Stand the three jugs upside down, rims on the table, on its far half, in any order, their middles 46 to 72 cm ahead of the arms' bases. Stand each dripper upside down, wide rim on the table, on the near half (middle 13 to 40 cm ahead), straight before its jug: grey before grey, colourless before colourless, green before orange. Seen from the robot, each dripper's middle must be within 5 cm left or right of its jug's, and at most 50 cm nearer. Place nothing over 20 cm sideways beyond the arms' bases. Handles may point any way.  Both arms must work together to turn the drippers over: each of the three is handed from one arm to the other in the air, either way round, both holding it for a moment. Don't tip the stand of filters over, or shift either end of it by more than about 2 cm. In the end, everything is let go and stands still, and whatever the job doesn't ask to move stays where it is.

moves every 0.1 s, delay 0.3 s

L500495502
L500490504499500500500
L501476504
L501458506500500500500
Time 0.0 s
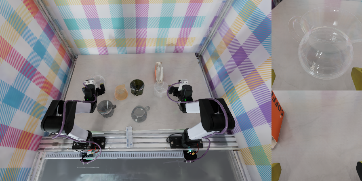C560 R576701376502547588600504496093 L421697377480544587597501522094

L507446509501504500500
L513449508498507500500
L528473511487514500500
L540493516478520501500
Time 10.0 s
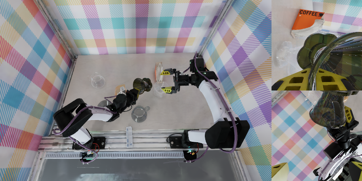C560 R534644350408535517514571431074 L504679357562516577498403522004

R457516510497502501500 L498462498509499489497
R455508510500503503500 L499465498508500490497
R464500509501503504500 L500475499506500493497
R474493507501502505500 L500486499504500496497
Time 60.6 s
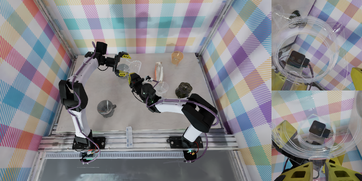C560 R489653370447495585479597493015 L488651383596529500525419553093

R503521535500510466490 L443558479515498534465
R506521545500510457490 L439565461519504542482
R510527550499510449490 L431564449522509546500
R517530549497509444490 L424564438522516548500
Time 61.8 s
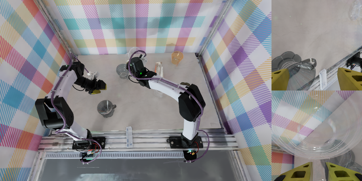C560 R491660397471544585569571488015 L445677350560580503580440496059

R550529510486493450490 L472517471494510516500
R540531506489494461490 L475515474493506514500
R531535505493496470490 L477514474492504514500
R523547505496499479490 L477514474491502513500
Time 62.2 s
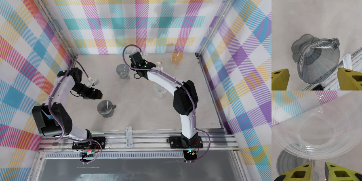C560 R502670403491565575596526489015 L439681341548587498584453475059

R517556508498501484490 L477514474491502513500
R516569508500503488490 L477514474491502513500
R515576509501504490490 L477514474491502513500
R517571507503504491490 L479513477491501513500
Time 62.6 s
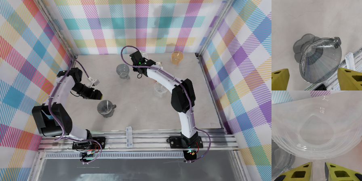C560 R505676403496570571599511495015 L439681341548588498584453473059

R517560507504504492490 L483510483493501511500
R516538509506504494490 L486508490496501509500
R514521511506504494490 L489506494498501508500
R516518508504504493490 L491504497499501506500
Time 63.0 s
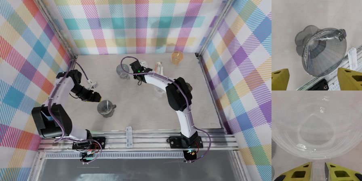C560 R507700401500575566600504496015 L436683336544590492586456475059

R517517506502504492490 L495502499499501504500
R518517505502504492490 L498501500
R518517504501504492490
R518517504501504492490 L501500502
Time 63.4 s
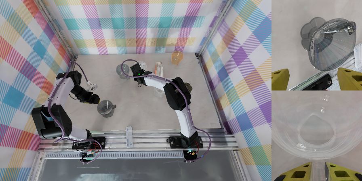C560 R506701402498572570600507496015 L433685335539592490588460475059

R518516503501504492490 L501500502
R516515500499504493490 L501500502
R512513497498503494490 L501500502
R507512495497501496490 L501500502
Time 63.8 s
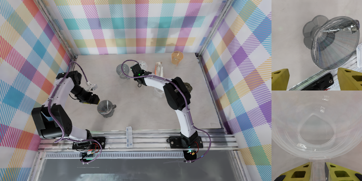C560 R507701404500570571600506495015 L433685334537592489589461475059

R504511494496500497490 L501500502
R503510494496500498490 L501500502
R502510494495500499490 L501500502
R502509494496500499490 L501500502
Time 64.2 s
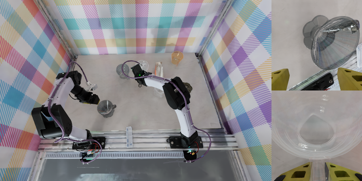C560 R509702405505568573600501492015 L433685334537592489589461475059

R502510494496500499490 L501500502
R502509494496500499490 L501499502
R501509494496500499490 L501499502
R501508495496500499490 L501499502
R501508495496500499490
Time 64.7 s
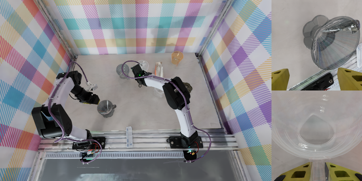C560 R510702405505568573600501492015 L433685334537592489589461475059

R501508495496500499490
R501508495496500499490
R501508495496500499532 L503505501
R501508495496500499532 L505511502501499499500
R502507490496500499525 L511523502
R498490493501500501500 L516535502502499499500
